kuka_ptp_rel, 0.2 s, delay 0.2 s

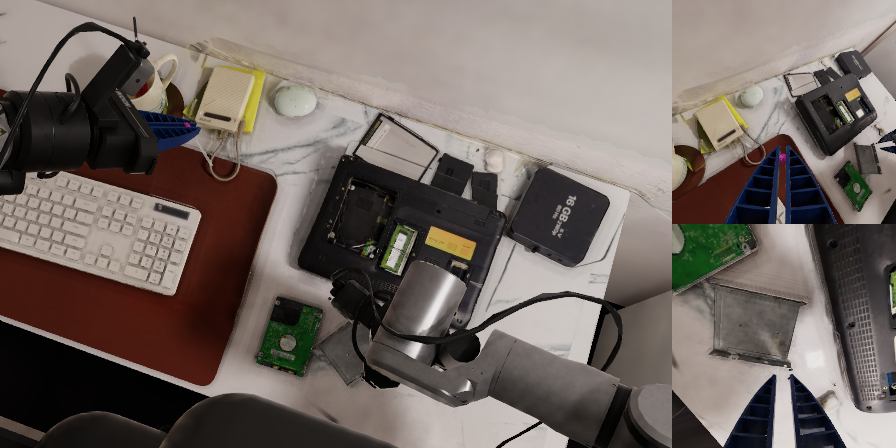R joints -54 -36 78 -102 129 -77 103, 251 -88 37, -1 1 -100, 93 -38 -1, 13. L joints -5 58 -2 -101 -88 -56 -64, 413 255 212, 46 -60 -65, -53 -78 34, 6. Camera 144 -34 1177, 22 7 -97, 32 -95 0

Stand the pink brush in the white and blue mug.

R: PTP_REL {A1 0.17, A2 0.06, A3 -0.25, A4 0.00, A5 0.15, A6 -0.22, A7 -0.14}
R: GRIP(13.7)
L: PTP_REL {A1 -3.13, A2 1.10, A3 -1.16, A4 2.41, A5 -10.21, A6 0.02, A7 -8.13}
L: GRIP(0.0)
